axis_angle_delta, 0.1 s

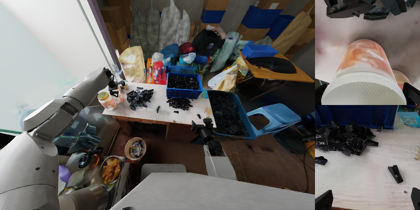R 438 -246 96, 92 -1 -39, -1 -100 1, 89. L 722 449 109, -1 -1 -100, -95 -31 1, 88. Camera 158 58 714, 57 1 -82, 0 -100 -1

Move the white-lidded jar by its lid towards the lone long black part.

right position: 0.0 0.0 0.0; rotation: 0.00 0.12 0.99 0.1
left position: 0.1 -0.1 0.9; rotation: 0.13 -0.48 -0.86 0.3; gripper: 7.2
